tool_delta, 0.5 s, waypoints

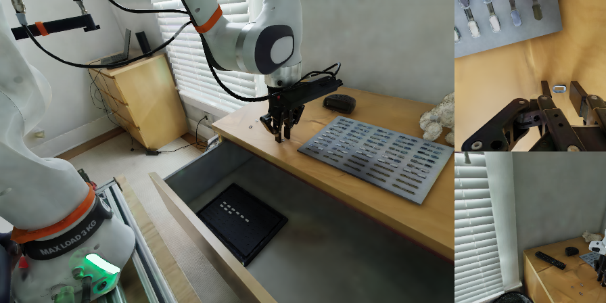R 103 390 548, -1 100 0, -89 0 -45, 27. Camera 407, -10 60 79, 99 16 0

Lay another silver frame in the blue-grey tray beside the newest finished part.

R499502506500500500499
